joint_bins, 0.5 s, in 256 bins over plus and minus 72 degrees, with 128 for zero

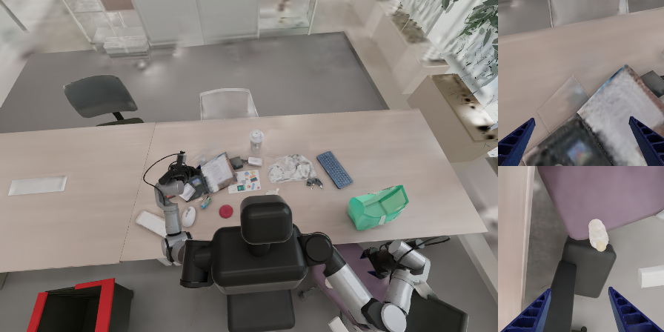R joints 68 -43 -59 -111 -91 88 -57, -64 -525 187, 2 8 -100, -96 -27 -4, 63. L joints -22 31 18 -104 43 71 105, 541 326 237, 80 -21 -57, -26 -97 -1, 103. Camera -103 33 1374, 47 -3 -88, -9 -100 -1

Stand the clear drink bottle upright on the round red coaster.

114 140 161 144 152 110 116 157 128 128 128 128 128 128 128 255
